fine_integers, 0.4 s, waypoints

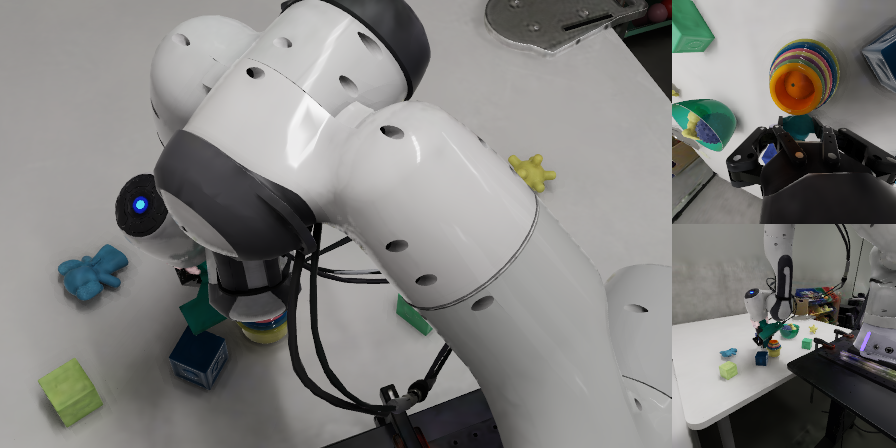R 510 161 41, 24 -34 -91, 3 94 -35, 55. Camera -180 300 1135, 53 -21 -82, -37 -93 0
51011,16134,4140,-166,28459,-5155,5492

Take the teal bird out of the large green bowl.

50394,16035,4206,12,28571,-4938,8763
